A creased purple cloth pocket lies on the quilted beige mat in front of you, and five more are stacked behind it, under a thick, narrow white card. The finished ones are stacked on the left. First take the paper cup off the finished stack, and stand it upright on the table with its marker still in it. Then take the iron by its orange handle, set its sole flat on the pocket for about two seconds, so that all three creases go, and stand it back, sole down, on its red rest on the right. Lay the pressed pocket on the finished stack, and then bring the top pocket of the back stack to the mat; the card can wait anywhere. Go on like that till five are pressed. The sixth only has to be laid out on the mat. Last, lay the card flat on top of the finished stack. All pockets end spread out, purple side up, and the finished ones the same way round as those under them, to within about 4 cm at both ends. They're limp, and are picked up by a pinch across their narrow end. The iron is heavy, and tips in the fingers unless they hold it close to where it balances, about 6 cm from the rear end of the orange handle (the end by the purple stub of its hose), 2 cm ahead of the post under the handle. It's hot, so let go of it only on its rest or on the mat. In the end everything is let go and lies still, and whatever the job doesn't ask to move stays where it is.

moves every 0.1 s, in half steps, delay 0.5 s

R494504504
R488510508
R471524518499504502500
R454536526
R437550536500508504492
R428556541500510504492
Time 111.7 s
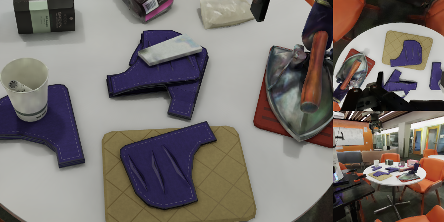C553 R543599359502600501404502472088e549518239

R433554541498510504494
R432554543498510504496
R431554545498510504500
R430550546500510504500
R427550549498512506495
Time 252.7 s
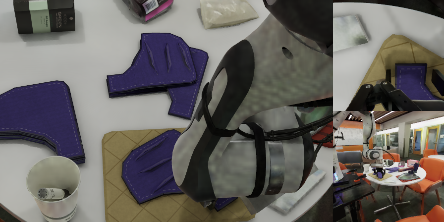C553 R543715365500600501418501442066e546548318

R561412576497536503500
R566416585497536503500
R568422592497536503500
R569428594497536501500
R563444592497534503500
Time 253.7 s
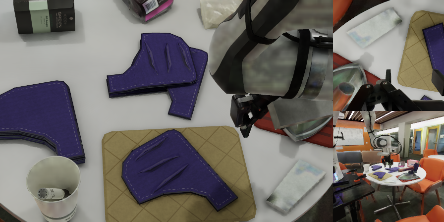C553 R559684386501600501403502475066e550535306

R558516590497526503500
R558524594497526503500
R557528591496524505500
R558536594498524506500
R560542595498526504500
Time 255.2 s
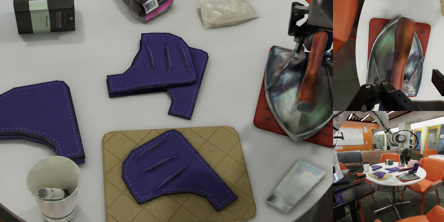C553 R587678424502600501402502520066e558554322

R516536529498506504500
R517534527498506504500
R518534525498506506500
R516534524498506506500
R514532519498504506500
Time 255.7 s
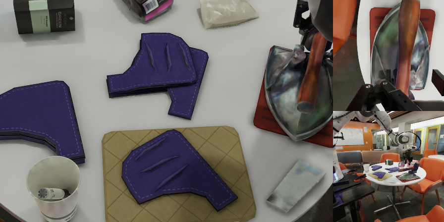C553 R591680430502600501403501525066e559561326

R509532515
R506530511
R504530510
R505528509
R506526511
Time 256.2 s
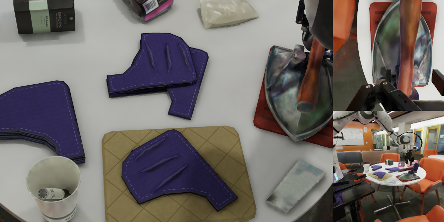C553 R593680432502600501404501528066e560564327

R506516511
R502506510
R499498506
R499494502
R498492499
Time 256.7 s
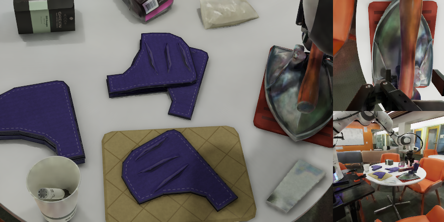C553 R593683433500600500404500529066e561567328

R497496497
R498498495
R498498495
R498498495
R498498495
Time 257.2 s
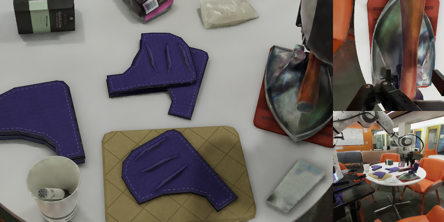C553 R593685434500600500404500529066e562570329

R498498495
R498498495
R498504495
R498508495500502500500
R500522496500504500500
R499536497501506498500
R499548502501506498500
R501558507501506498500
R503554512503506497500
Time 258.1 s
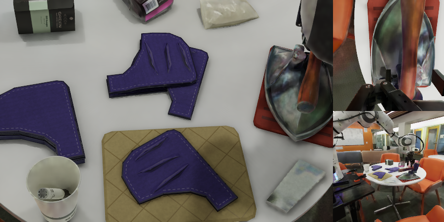C553 R593685434499600500404500529066e562570329

R506544518506506496500
R506530522506504496500
R505518524506504496500
R503510523506504496500
R504508526506504496500
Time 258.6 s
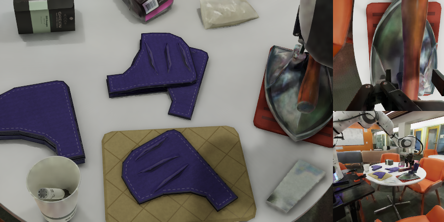C553 R593691431498600497404499529066e562572330

R503508523506504496460
R503508523505504498460
R503510519503504497460
R501510513503504499460
R501506509503502499460
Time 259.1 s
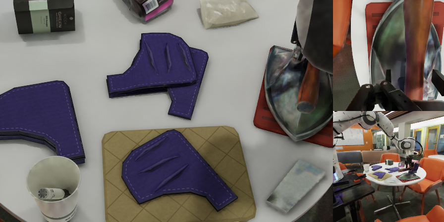C553 R593694431499600497404500529066e562574331

R500502504501500498468
R501502503501500498469
R501502503501500498469
R501502503
R501502503
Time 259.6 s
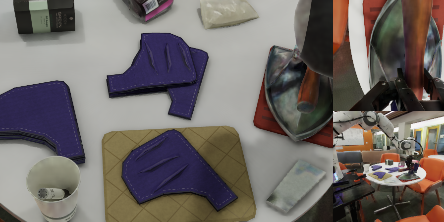C553 R593694433499600499405500531031e562575331

R503502503
R501502503
R503496508
R503490512503500497490
R507470525508500497490
R510452537510500496490
R510426539510500496490
R511400541512500497490
R502382531510500496490
R491366516508500497490
R468370489505500498490
R449376466
R432392441
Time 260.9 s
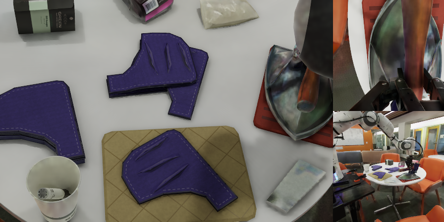C553 R593694435500600501405500532031e562575331

R422404423
R428412419
R429416416501496498490
R430414414
R437414417
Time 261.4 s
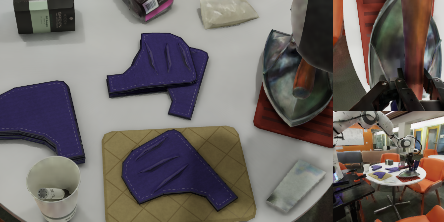C553 R588687437500600504405499532031e559570330

R434412415
R429412416
R432412419
R430412418
R429412418
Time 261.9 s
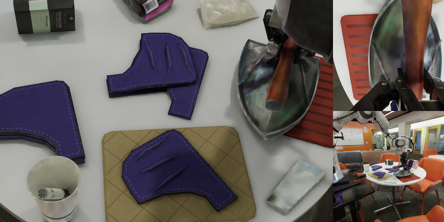C553 R573688427500600503405499531031e552560326

R434412420504498500490
R432414419
R430416418504496502490
R433416422
R431416421
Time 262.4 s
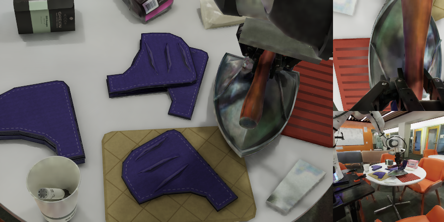C553 R561688418500600502405500531031e547553322

R429418422504496500490
R432418425506498501490
R431418423506498501490
R429420422506498502490
R434420424506496502490
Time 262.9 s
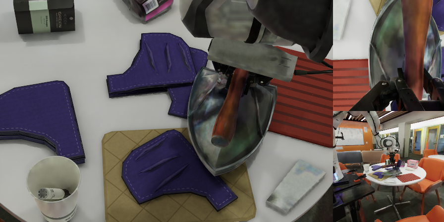C553 R546688406500600501405500531031e541546316

R432420424506496502490
R432420424506496501490
R437422428506498501490
R438426430506498501490
R438430430506498502490
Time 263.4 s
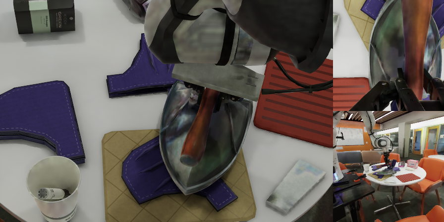C553 R532688395500600501405500531031e536541312

R453446441506496502490
R466462453506496502490
R484476467506498502490
R498484480506498502490
R504482491506498501490
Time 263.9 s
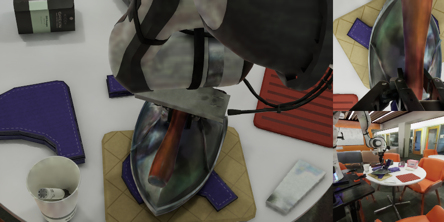C553 R519688385500600501405500530031e532539308

R505482493504498502490
R502478494
R503484493
R503490493500498500490
R504496491
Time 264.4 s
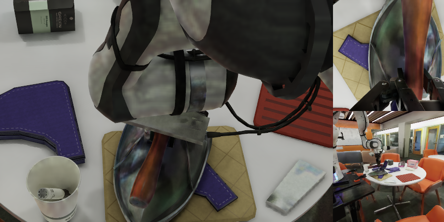C553 R514693380500600500404500529031e529539307

R504496491
R504502491
R504508491498498499490
R505512489
R505512489
R505512489
R505512489
R505512489
R505512489
R505512489
R505512489
R505512489
R505512489
R505512489
R505512489
R505512489
R505512489
R502506494
R502500501500498500490
R496484514504498502490
R493468527506498502490
R495442528506498502490
R495418528
R508400527
R524384525
R552386531
R574392536
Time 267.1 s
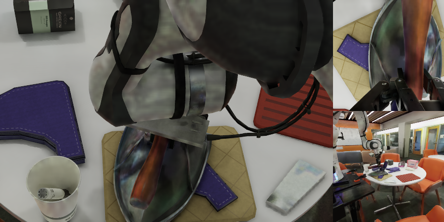C553 R514694380500600501404500529031e529540308

R569404527
R574414529
R575422532502494501490
R575424534502492501490
R580428543502492501490
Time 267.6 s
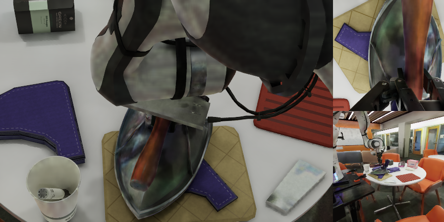C553 R516688388500600503405499531031e531539308

R582432548502492501490
R579436549502494501490
R580436553502494501490
R581438554500494500490
R577436554499492502490
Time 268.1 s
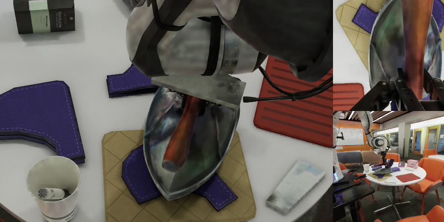C553 R530685395500600503405499532031e536540310

R579436555501492503490
R580434558501492503490
R576434556501494503490
R576434556501494503490
R577434559501494503490
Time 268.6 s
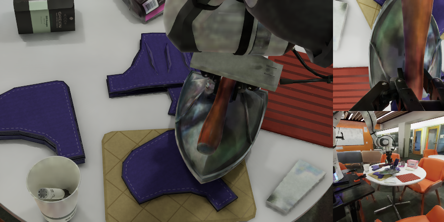C553 R545685404501600503405500532031e541543314

R573434557503494503490
R577432559503494503490
R579432560503494503490
R578430557501494503490
R579430560501494503490
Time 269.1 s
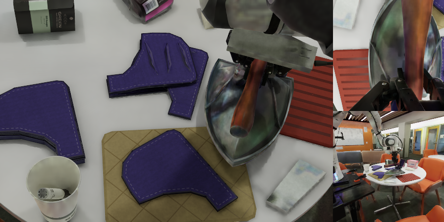C553 R560685413502600503405501532031e547548318

R580430562501494503490
R576430561501492503490
R579432564504492502490
R581432565504492502490
R562432553504494502490
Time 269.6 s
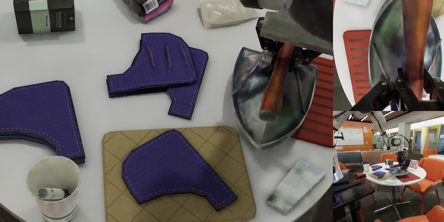C553 R574685422502600503405501532031e552555323

R552444546501494503490
R541456541501494503490
R527474533501494503490
R519488528501494503490
R511494515501492503490
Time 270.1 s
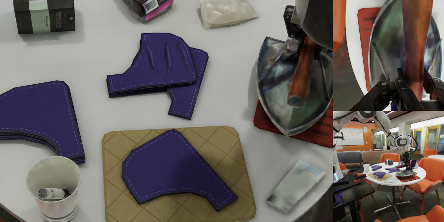C553 R588685431502600504405501531031e558563327

R508490508498492504490
R508474508500494504490
R504470506500494504490
R503480503498494504490
R504486502498494506490
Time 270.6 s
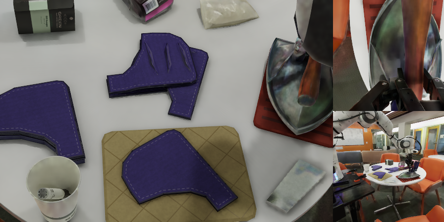C553 R593693434502600503405501532031e561571330

R504492500498494506490
R503496497498494506490
R503498497498494504490
R504502495498494506490
R504508495496494505490
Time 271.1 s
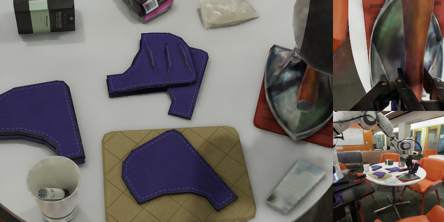C553 R593694434502600502405502532031e561574331

R503512493496494505490
R503512493496494505490
R503512493498494506490
R503512493498494504490
R503512493498494504490
R503512493498494504490
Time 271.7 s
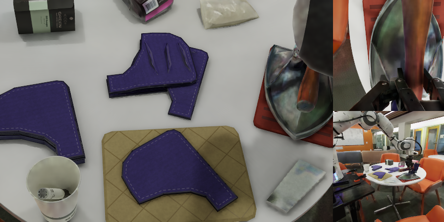C553 R593694434502600501405502532031e561575331

R503512493498494504490
R503512493498494504490
R503512493498494504490
R503512493498494504490
R503512493498494504490
R503512493498494504490
R503512493498494504490
R503512493498494504490
R503512493498494504539
R503510493498494504539
R503510493498494504539
R504506495498494504530
R503490497498494504520
R501476498498496504511
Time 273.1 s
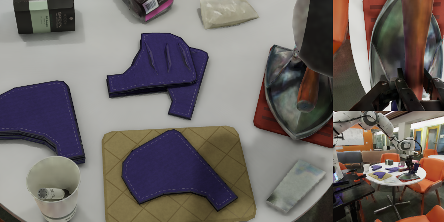C553 R593694434502600501405502532031e562575331

R496454498
R492436494
R485418483
R479406472
R464414448495490502500
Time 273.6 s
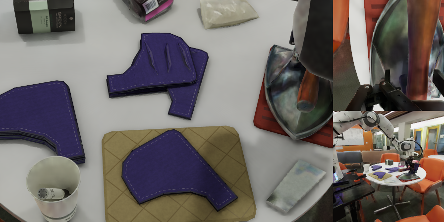C553 R594696434501600501404501529069e562576331

R449426422493482501500
R435442397493476501500
R431450386494474499500
R436456386494474498500
R437460382494474498505
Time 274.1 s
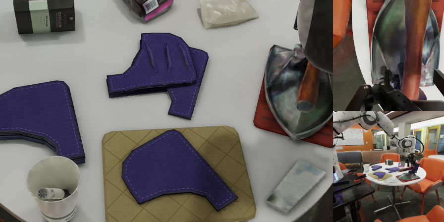C553 R594686437501600503404500528070e561571330

R437462378497472497505
R442464382497474497500
R440470379497472497500
R438476376497472497500
R442480382497472497500
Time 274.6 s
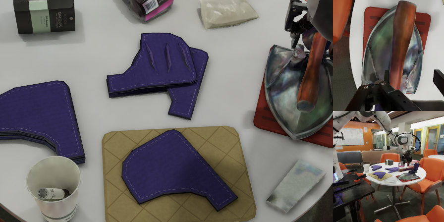C553 R584681426499600501401499514071e558557324

R440488381499472497500
R442496382500472496500
R445500388500474496500
R445508388500472496506
R445514390499470497506
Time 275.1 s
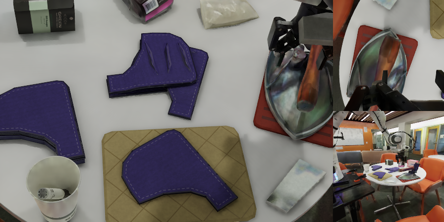C553 R574679411498600500400498498075e555546316

R451516396499472497500
R452524399499472497500
R454530402500472496500
R457530408500472496500
R456536410500472496500
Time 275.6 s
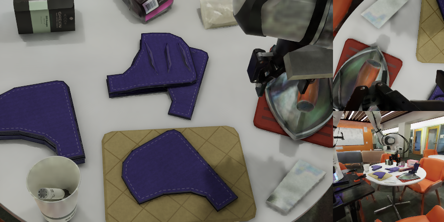C553 R565683399499600500401499484079e553541311

R455540411499470497500
R459542417499472497500
R459548417499472497505
R458554419499470497505
R459552422501472498500
